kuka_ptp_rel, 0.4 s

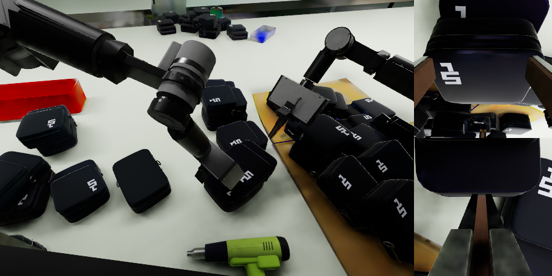R joints -3 78 12 -57 110 95 -92, 586 -150 163, -31 37 -88, 67 74 8, 0. L joints -30 97 10 -100 86 -61 -68, 422 -3 175, 32 -29 -90, 67 74 0, 61. Torso joints 474. Base. Head 6 47. Camera 132 8 612, 68 8 -73, 11 -99 0

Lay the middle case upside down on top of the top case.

R: PTP_REL {A1 -1.61, A2 -0.03, A3 -0.61, A4 -0.34, A5 -0.80, A6 -1.48, A7 -0.63}
L: PTP_REL {A1 1.41, A2 0.63, A3 1.73, A4 -0.67, A5 2.31, A6 1.34, A7 -1.66}
L: GRIP(60.9)
